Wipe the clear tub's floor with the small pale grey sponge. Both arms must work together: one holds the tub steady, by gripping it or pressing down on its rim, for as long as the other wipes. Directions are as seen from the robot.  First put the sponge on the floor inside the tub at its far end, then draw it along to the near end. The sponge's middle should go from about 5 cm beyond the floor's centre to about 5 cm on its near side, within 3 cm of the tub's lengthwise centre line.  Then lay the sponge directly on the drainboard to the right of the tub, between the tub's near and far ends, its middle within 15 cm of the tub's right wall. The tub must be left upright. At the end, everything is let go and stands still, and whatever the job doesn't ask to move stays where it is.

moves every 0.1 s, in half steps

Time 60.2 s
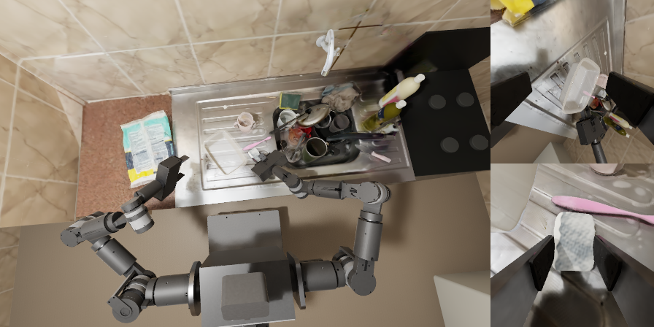C578 R511765320459576551577500563041e595666267 L429724300528579554536439571086e350686233

hold
hold
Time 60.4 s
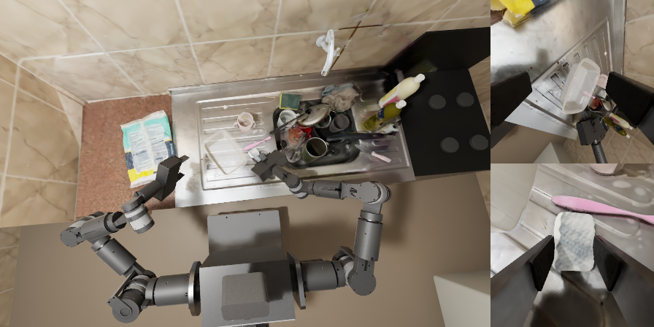C578 R511765320459576551577500563041e595666267 L429724300528579554536439571086e350686233

hold
hold
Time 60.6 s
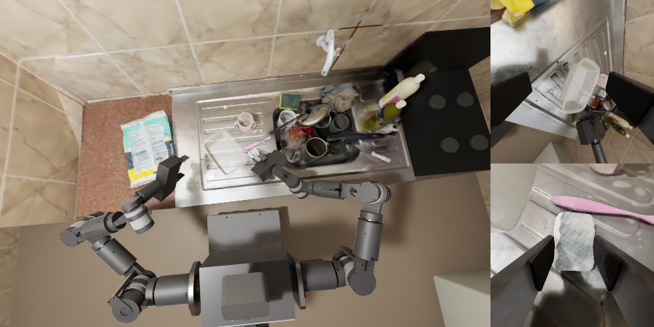C578 R511765320459576551577500563041e595666267 L429724300528579554536439571086e350686233

hold
hold
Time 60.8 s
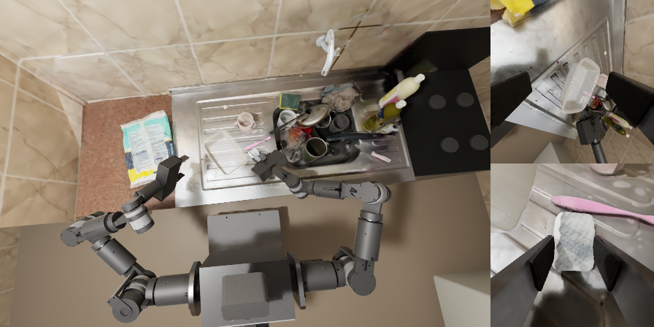C578 R511765320459576551577500563041e595666267 L429724300528579554536439571086e350686233

R500500500500500500534
R500500500500500500534
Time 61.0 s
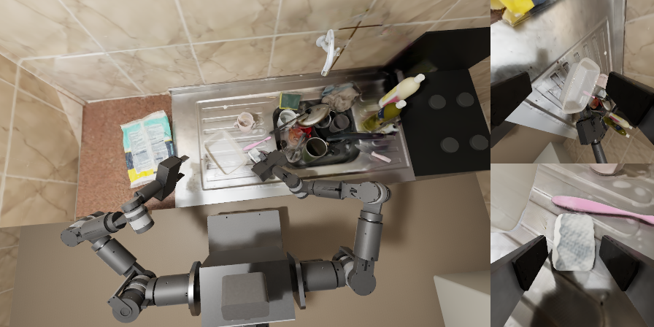C578 R511765320459576551577500563066e595666267 L429724300528579554536439571086e350686233

R500500500500500502516
hold
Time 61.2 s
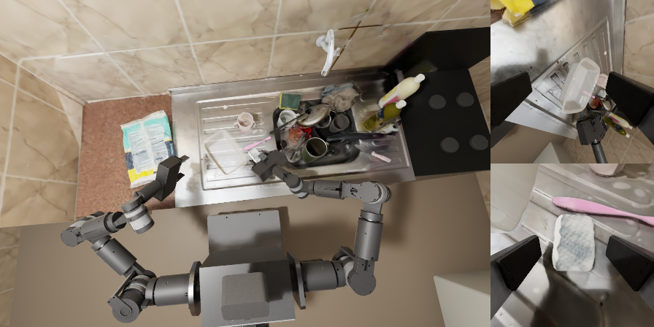C578 R511765320458576551577500564074e596666267 L429724300528579554536439571086e350686233

hold
hold
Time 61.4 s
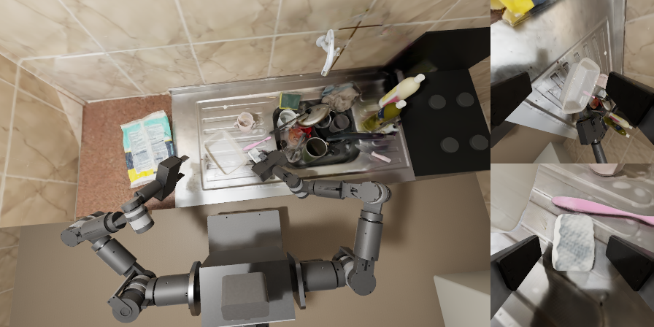C578 R511765320458576551577500564074e596666267 L429724300528579554536439571086e350686233

R500486500
R500474500
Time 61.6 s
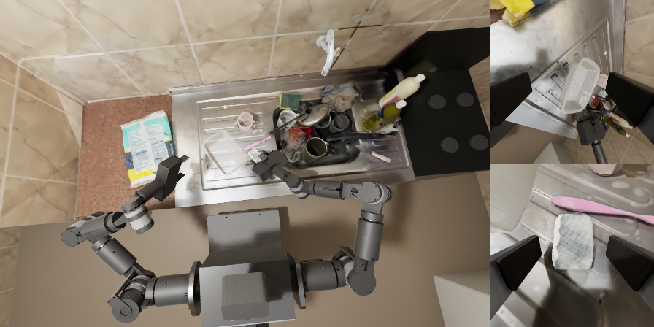C578 R511763320458576551577500563074e596664266 L429724300528579554536439571086e350686233

R506446497
R513424493
